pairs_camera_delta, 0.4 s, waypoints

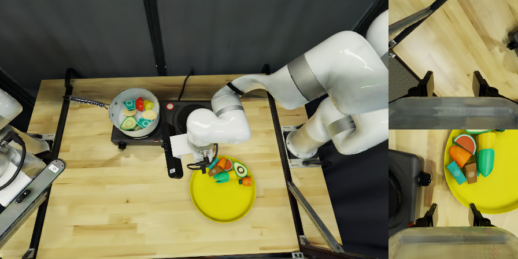R 18 100 803, -1 41 91, 19 90 -40, 51. L -399 139 592, -1 40 92, 57 -75 33, 59. Camera 886, 1 -40 -91

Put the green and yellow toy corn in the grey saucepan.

R: position x=+25 y=+20 z=+7 rotation rx=+0.0 ry=+1.2 rz=+1.6 grip=+1 | L: position x=+0 y=+0 z=+0 rotation rx=+0.0 ry=+0.0 rz=-0.1 grip=+1
